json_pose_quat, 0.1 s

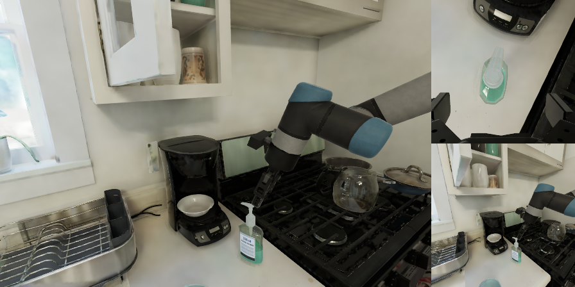R 430 332 208, 33 17 -93, 46 -89 0, 85. Camera 43 691 485, 84 -48 -24, -50 -86 -4
{"arm": {"position": [0.430, 0.332, 0.208], "rotation": [0.044, -0.954, -0.232, -0.183], "gripper": 0.085}}

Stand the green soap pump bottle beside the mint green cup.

{"arm": {"position": [0.431, 0.334, 0.203], "gripper": 0.073}}
